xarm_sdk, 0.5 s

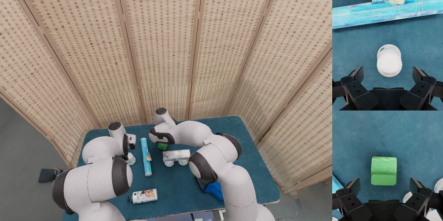R 586 64 102, 0 0 -100, -42 -91 0, 85. L 485 318 117, 0 -1 -100, -100 -2 0, 85. Camera -45 49 1141, 66 -2 -75, -6 -100 -3
right.set_servo_cartesian([586.1, 64.2, 101.8, -179.8, 0.0, -24.6])
right.set_gripper_position(850)
left.set_servo_cartesian([485.4, 317.8, 116.9, -179.8, -0.3, -88.8])
left.set_gripper_position(848)

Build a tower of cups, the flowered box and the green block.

right.set_servo_cartesian([588.3, 65.5, 100.1, -179.9, 0.0, -24.7])
left.set_servo_cartesian([483.1, 317.3, 118.7, -180.0, -0.4, -88.6])
left.set_gripper_position(849)
